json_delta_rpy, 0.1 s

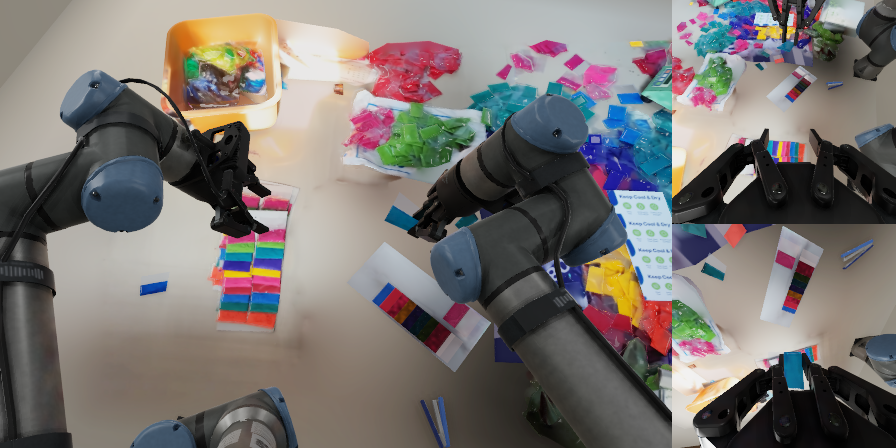R 452 -11 315, -2 36 -93, -99 10 6, 29. L 392 247 356, 14 -51 -85, -97 -25 0, 64. Camera 62 44 996, 46 11 -88, 23 -97 0

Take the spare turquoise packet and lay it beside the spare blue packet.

{"right": {"position": {"x": -1.3, "y": 4.8, "z": 3.7}, "rotation": {"roll": 0.3, "pitch": 0.0, "yaw": 0.6}, "grip": 0.00}, "left": {"position": {"x": 1.0, "y": -3.2, "z": 2.7}, "rotation": {"roll": 0.4, "pitch": 0.0, "yaw": -0.2}}}
